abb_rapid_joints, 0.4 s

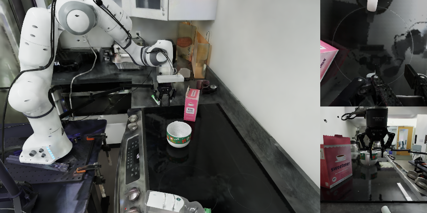R joints 11 24 15 -111 -24 125 -59, 549 197 105, -1 -27 -96, -99 -13 5, 44. Camera 431 -717 686, 8 84 -54, 100 -10 0
MoveAbsJ [11.0,24.2,14.5,-111.5,-23.7,125.2,-58.8], vmax, fine, tool0;
g_MoveTo 43.5;

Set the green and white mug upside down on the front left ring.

MoveAbsJ [15.7,30.0,6.1,-103.0,-38.6,113.5,-48.1], vmax, fine, tool0;
g_MoveTo 50.3;
